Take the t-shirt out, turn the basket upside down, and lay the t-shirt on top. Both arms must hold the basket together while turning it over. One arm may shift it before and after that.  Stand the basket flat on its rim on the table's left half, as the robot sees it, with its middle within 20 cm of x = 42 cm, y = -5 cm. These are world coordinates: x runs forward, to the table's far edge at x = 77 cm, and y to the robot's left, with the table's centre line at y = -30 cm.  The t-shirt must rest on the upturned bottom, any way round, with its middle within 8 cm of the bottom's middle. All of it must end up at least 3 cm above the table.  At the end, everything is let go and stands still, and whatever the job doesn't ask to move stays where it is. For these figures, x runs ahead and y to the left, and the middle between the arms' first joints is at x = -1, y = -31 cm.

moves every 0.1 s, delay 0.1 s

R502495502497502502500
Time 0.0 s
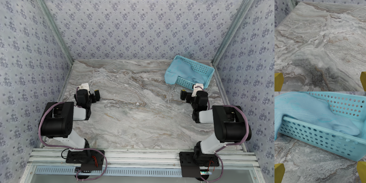C555 R584701395509539592600500490093 L415708398481545587598502520093

R504490503493504503500
R511478510486508507500
R517462518483512510500
R530462524477515512490
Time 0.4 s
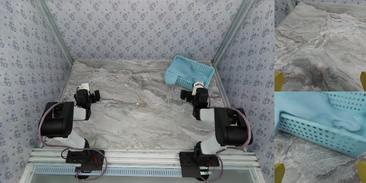C555 R585698397509547588599503488093 L415708398481545587598502520093

R540478522469518514490
R549502521465517514482
R549522521463514514487
R549532520464512515480
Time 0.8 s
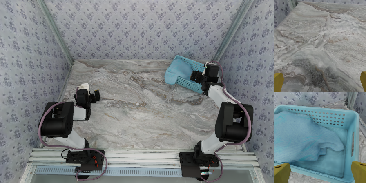C555 R600683411518562577595510470075 L415708398481545587598502520093

R547526522468511515486
R540516521473509514484
R534511518476508513491
R521511506480506511492
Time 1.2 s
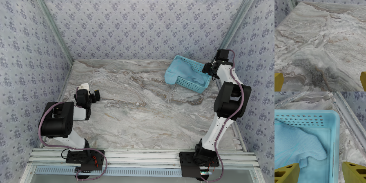C555 R617689422518580558589511456054 L415708398481545587598502520093

R512513498483504509500
R501514487486502508500
R497511488490501506500
R496508489493501505500
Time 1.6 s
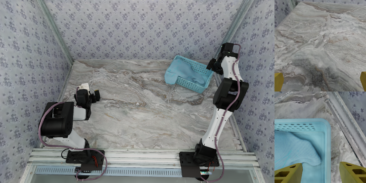C555 R624690427515588546586511451047 L415708398481545587598502520093

R498505493495501504500
R499503496497501503500
R500503498498501503500
R500504498498501502500
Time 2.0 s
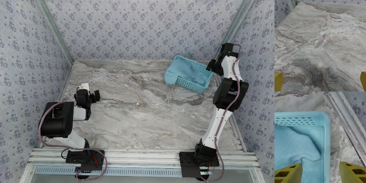C555 R623690425513589543586511450047 L415708398481545587598502520093

R500504498
R500503499
hold
hold
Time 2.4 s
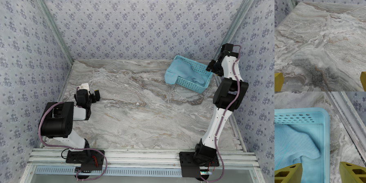C555 R623692425512590541585512449047 L415708398481545587598502520093

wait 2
R502506501
R503513502
R505527503500501500500
R506541503
R505546503
R504543504
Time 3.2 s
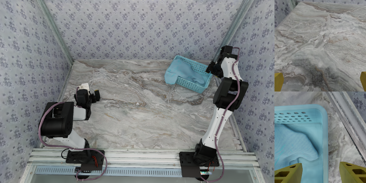C555 R624698424512591539585511448047 L415708398481545587598502520093

R503527506503500499500
R502515507505500499500
R502508507505500499500
R502506505504500499500
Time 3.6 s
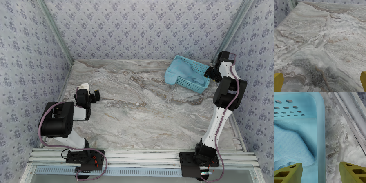C555 R625706424511592538585511448047 L415708398481545587598502520093

R501504504503500499466
R501504502502500499466
R501505501501500499482
R501505501
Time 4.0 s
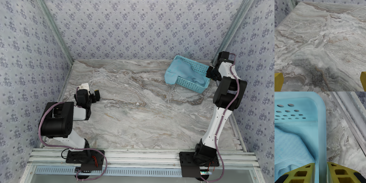C555 R625706425512591540585512448014 L415708398481545587598502520093

R500504500
R501502500
hold
R501497501
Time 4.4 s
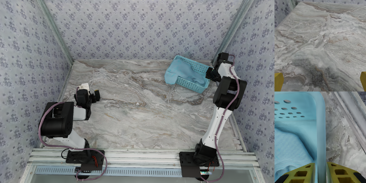C555 R625708425512591540585512448014 L415708398481545587598502520093

R501498501
hold
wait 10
R498498499500500500495
R497498498500500500495
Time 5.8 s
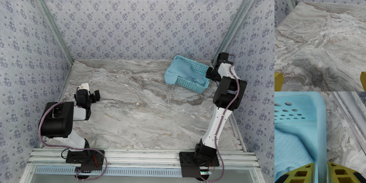C555 R625708425512590541585512448012 L415708398481545587598502520093

R489496493500499500494
R481494487
R464492475500496500492
R447491465499493500493
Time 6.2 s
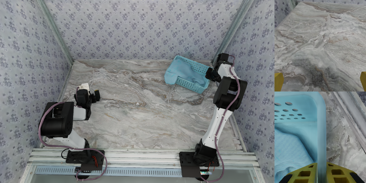C555 R624708423513590542585512448007 L415708398481545587598502520093

R429490457499489500493
R420490456500486500493
R418490456501485501493 L503495497498500500500
R421489458503486501493 L506491494495500500500
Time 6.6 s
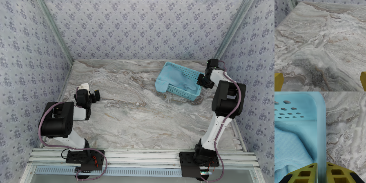C555 R607708411510591539588510454007 L415708398481545587598502520093

R425489458504487501493 L514476485488501500500
R426489458504488501493 L522459480484501500500
R426488459505488501493 L530447473477500500500
R427488460505489501493 L533451462469499500500
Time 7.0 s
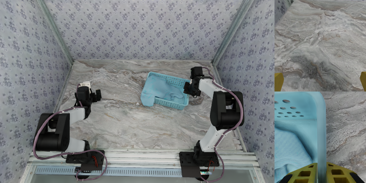C555 R578708395502592539595510472007 L421699395485552584599504515093

R428488460505490501493 L536475445461498501500
R429488460505491502493 L536494431455497502500
R431488459505492502493 L538510420454496504500
R432488458505493502493 L537516418456495505500
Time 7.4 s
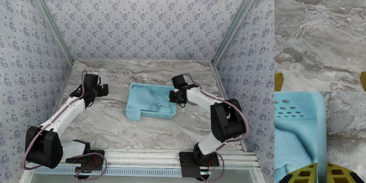C555 R552708381495592539599510489007 L438684385491572569600506507093

R436489460505495502493 L537522418458494506500
R441491462504497502493 L536520420459494507500
R454493469504501502493 L532511427465493507500
R463495476503504502493 L531506434468493506500
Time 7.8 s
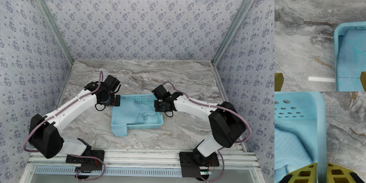C555 R529708367489592538599510503007 L455689364489592537599512499093

R476496488503506502493 L520503446475493504500
R483496496503507502493 L511501456479493504500
R490495502503506501493 L500498470486494504500
R493495503503504501493 L496496479490495504500
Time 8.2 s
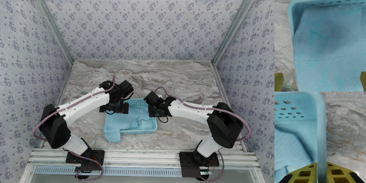C555 R522708361489591539599511503007 L464691352487597518599514498093

R495495504503503501493 L494495485493496503500
R495495504502503501493 L494495488495497503500
R495495504502503501493 L494495489495498503500
R495495504503503501493 L494495490496499503500
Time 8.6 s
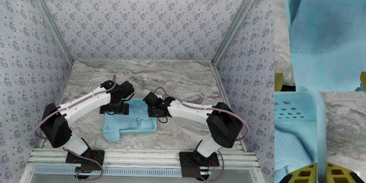C555 R521708361489591540599511502007 L464691349486598513599514501093

R496495504502503501493 L495496491496499503500
R497495504502502501493 L495498492497500503500
R498495504 L496499494497500503500
R498495504 L497500496
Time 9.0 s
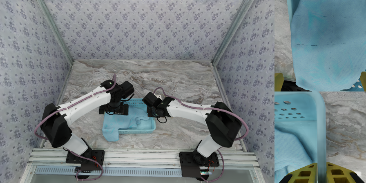C555 R520708361490591540599511500007 L463690348484598511599516501093

R499495503
R498495503
R498496503
R499497502
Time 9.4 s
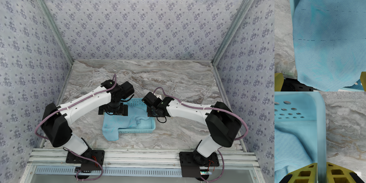C555 R520708362490591541599511499007 L463690347482598509598518501093

R499498501
R498498501
R498498501
R498498501
R498498501
R499498501
R499498501
R499498500
R499498500
R499499501
R499499500
R499499500500499500514
R498499500499499500508
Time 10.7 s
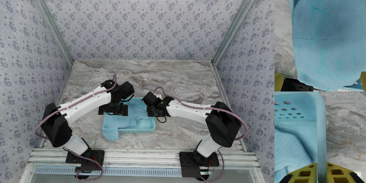C555 R520708362491591541599511499008 L463690347482598509598518501093

R499500504487498500519 L503501502
R503505504475497498511 L505502503
R506511506457494496507 L517509508
R511524497442490492500 L528515513
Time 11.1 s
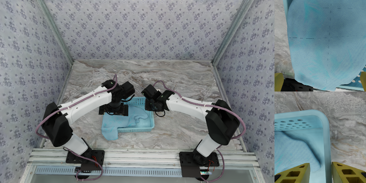C555 R516701370484591538598518497027 L463690347482598509598518500093

R514531484435486491500 L531526514
R518531469432485491500 L527534513502499498500
R522530456440487491500 L514540507503498497500
R523530452449489490500 L503547501502498497500
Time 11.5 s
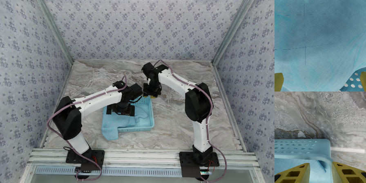C555 R514701384480598500598520497027 L472698350482598509598519499093

R524529451460492490500 L495544495
R523530453466494489500 L494535495
R523530453470496489500 L495528496
R520529455472497489500 L496524496
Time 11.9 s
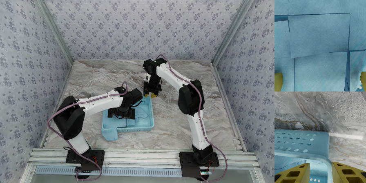C555 R515701383480596483598521501027 L471706350482598511598518499093

R520529456473498489483 L496522496498498500460
R520529456473498488483 L495521495498498501460
R518528457474498489490 L496521495497498500460
R514527457475498490500 L499521494496498498460
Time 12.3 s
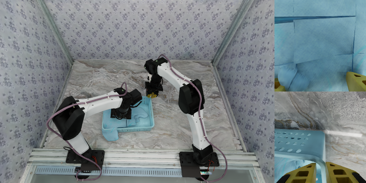C555 R517702383481596481598520500011 L471706350482597514598519500056

R514527457475498490500 L498520493496499499460
R514527457475498490500 L497519494496499499460
R514527457475498490500 L497519494496499499460
R514527457475498490500 L498519494496499499490
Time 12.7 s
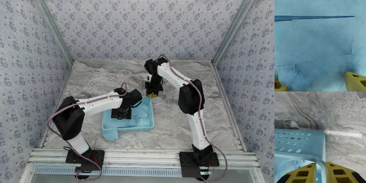C555 R517702383481596481598520500011 L471706350482597514598518500054

R514527457475498490500 L498519493496499499490
R514527457475498490500 L498519493496499500490
R514527457475498490500 L497519494496499500490
R514527457475498490500 L497519494496499499490
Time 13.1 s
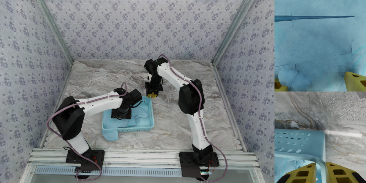C555 R517702383481596481598520500011 L471707350482597514598518500054

R514527457475498490500 L497519494496499499490
R514527457475498490500 L497519494496499500490
R514527457475498490500 L498519493496499500490
R514527457475498490495 L498509495496499499490
R514527457475498490495 L499499497497499499490
R512527457475498491492 L499479499498499499490
R512527458475498491500 L499459500499499499490
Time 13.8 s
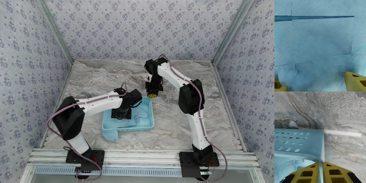C555 R517702383481596481598519499002 L471706350482598513598518500053

R511528458476498491500 L495441500502499500490
R511528458476498491500 L487431498505499501490
R511528458476498491500 L476425495509498503490
R511528458476498491500 L469419495513498503490
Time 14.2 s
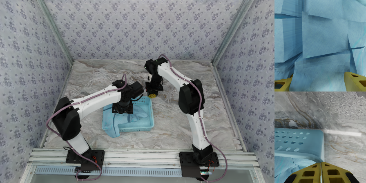C555 R517702383481596481598519499000 L474691352486598514599514500052

R511528458476498491500 L468431495514498504490
R511528458476498491500 L470446495512498505490
R511528458476497491500 L476469496508498506490
R511528459476498491500 L481483498505498506490
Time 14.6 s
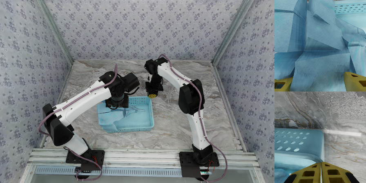C555 R517702383481596481598519499000 L470672351487596524599513502052

R511528458476498491500 L486489500505498504490
R511528458476498491500 L489490502505498502490
R511528458476498491500 L491490503506499502490
R511528458476498491500 L491490503506499501490
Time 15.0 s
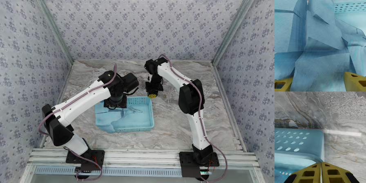C555 R517702383481596481598519499000 L468671350484596523599516503051

R511528459476498491500 L492490503505499501490
R511528459476498491500 L494492502504499500490
R511528458476498491500 L496495501
R511528458476498491500 L499498501
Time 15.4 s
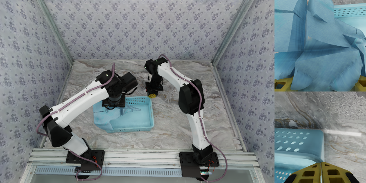C555 R517702383481596481598519499000 L466669351483595527599517504051

R511528459476498491500
R511528458476498491500
R511528458476498491500
R511528458476497491500
R509518463478498492514
R506509468481498493506
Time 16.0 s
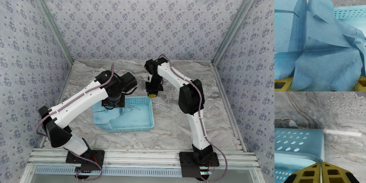C555 R517702383481596480598519499001 L465669351483594528599517504051

R502497472484498494511
R499485477487499496506
R502492469483499494528
R506507459477499491522
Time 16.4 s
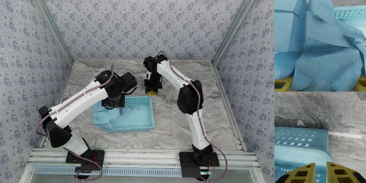C555 R515695385479597484598521501018 L465669351483594528599517504051

R510527452472499488523
R510537452471499488512
R510546456472500488506
R512552460474500489500
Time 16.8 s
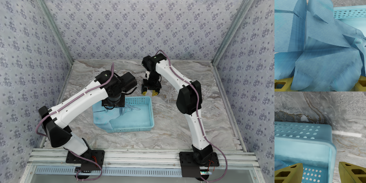C555 R514695382481596480598520502045 L465669351483594528599517504051

R512546463477500490500
R509537469481501493500
R506528473484501494500
R506523473484501495500
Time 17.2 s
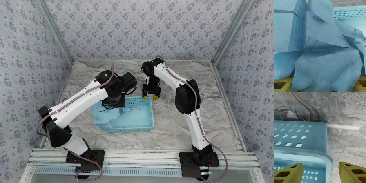C555 R515703379485595473599516501045 L465669351483594528599517504051

R506521472484500494464
R507520471483500494464
R508520471483500494481
R508520471483500494500
